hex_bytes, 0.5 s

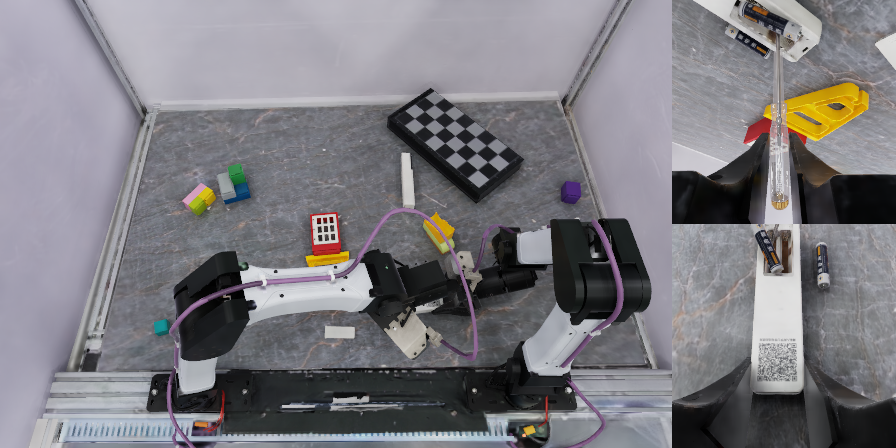R 176 937 344, -93 37 -9, -10 0 99, 36. L 41 861 342, 5 95 30, -75 23 -62, 13. Camera 955, -3 87 49, 100 3 0

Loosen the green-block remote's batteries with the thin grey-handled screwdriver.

800800800800800800E4383A8247EC80A7FB840FFF
